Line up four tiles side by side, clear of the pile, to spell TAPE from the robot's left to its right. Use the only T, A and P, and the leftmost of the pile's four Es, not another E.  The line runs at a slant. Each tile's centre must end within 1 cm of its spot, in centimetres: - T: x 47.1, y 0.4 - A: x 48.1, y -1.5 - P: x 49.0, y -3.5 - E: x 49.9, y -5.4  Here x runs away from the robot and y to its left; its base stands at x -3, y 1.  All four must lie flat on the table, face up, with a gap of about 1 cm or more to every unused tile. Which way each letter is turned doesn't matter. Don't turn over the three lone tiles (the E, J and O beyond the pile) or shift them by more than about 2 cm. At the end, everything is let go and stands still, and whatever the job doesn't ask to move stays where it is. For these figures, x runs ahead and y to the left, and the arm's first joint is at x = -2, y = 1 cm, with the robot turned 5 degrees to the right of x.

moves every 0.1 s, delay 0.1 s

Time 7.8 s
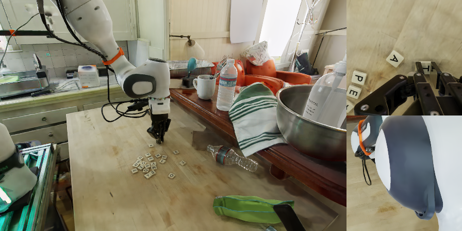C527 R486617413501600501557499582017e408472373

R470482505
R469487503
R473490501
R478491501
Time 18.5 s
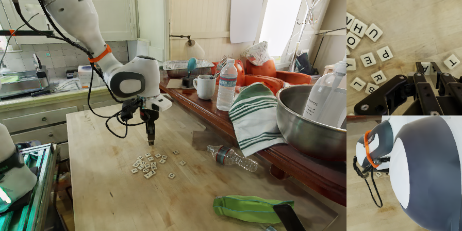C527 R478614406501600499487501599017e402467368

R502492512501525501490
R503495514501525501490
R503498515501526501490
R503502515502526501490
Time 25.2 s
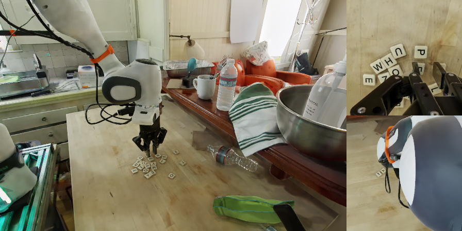C527 R480614386500600500581500558027e401466365

R497506494500510499500
R497505496500507500500
R498503498500505500500
R499501499500504500500
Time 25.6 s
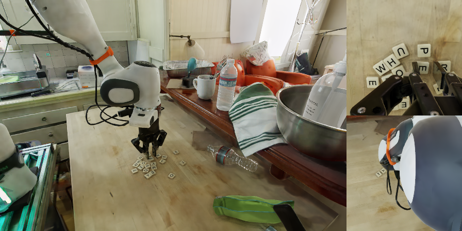C527 R479616385500600500584500554027e401466365

R499500499500504500500
R499500499500504500500
hold
hold
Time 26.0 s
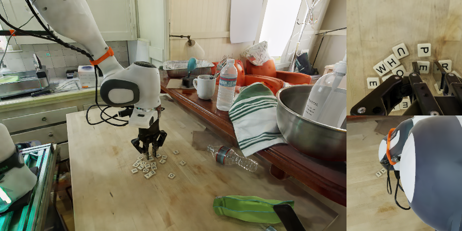C527 R479616384500600500586500552027e401466365

hold
R499500502
hold
hold
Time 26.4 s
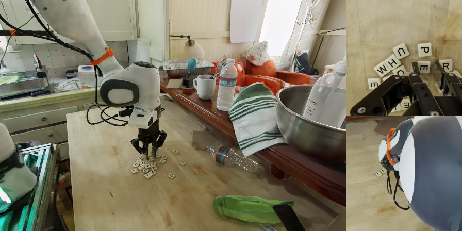C527 R479616385500600500586500551027e401466365

hold
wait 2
R499503499
R499505499
R499506499
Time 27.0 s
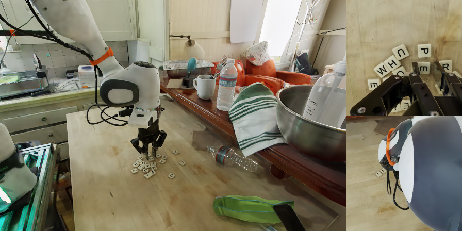C527 R479616385500600500586500551027e401466365

R500507500
R501506500
R501504500
R501503501
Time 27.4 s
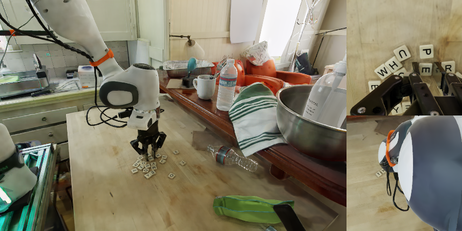C527 R479617384500600500586500550027e402466365

R501501501
hold
hold
hold
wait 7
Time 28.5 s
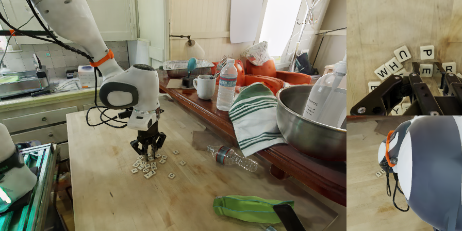C527 R479618385500600500586500551027e402467365

hold
hold
hold
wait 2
R500500499500500500473
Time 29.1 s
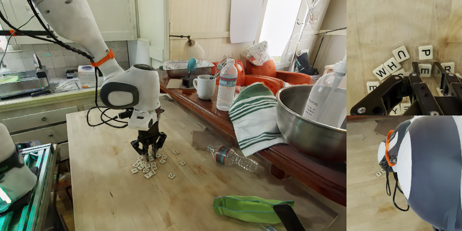C527 R479618385500600500586500551027e403467366

R500500499500500500473
R500500499500500500476
R500500499500500500484
R500500499500500500484
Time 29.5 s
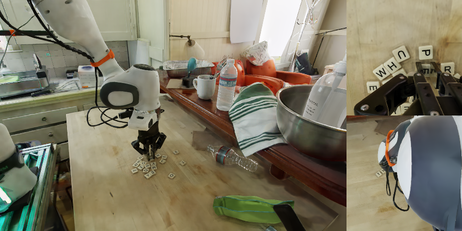C527 R479618384500600500586500551017e402467365

R500500499500500500484
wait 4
R500495500
R500491500
R499486500
R499482500
R502479510500494501490
R504477519499487501490
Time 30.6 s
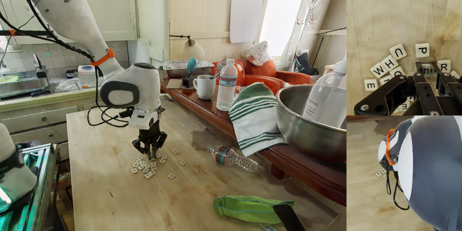C527 R481616385501600501586498552017e402466365

R509480531499483501490
R511485537498481502490
R509490531498485502490
R509498526498486502490
